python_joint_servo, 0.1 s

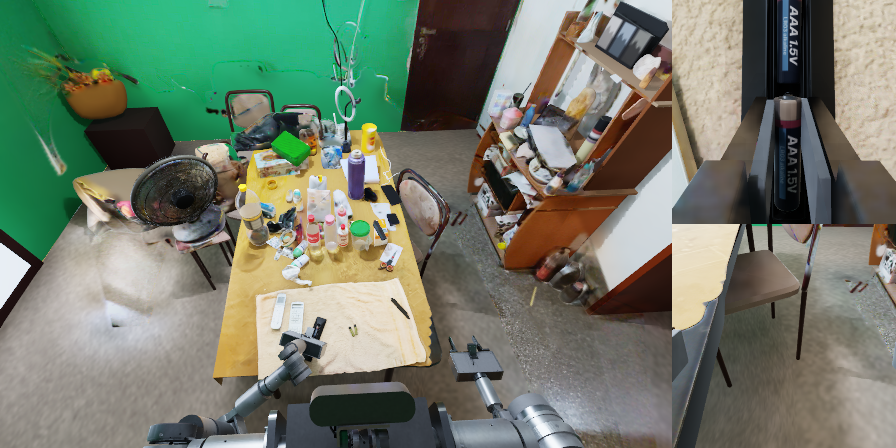R joints 60 -72 -76 -118 27 24 -6, 366 -436 72, 92 -2 -38, -2 -100 1, 80. L joints -94 -93 154 -120 17 103 -36, 411 133 39, 45 -18 -88, -37 -93 0, 9. Camera -63 36 1266, 66 -2 -75, -5 -100 -2
right.servo_j([1.050, -1.258, -1.326, -2.065, 0.469, 0.415, -0.103])
right.gripper.move(0.080)
left.servo_j([-1.644, -1.621, 2.686, -2.101, 0.299, 1.794, -0.624])
left.gripper.move(0.009)

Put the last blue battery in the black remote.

right.servo_j([1.047, -1.258, -1.328, -2.061, 0.467, 0.409, -0.104])
left.gripper.move(0.022)
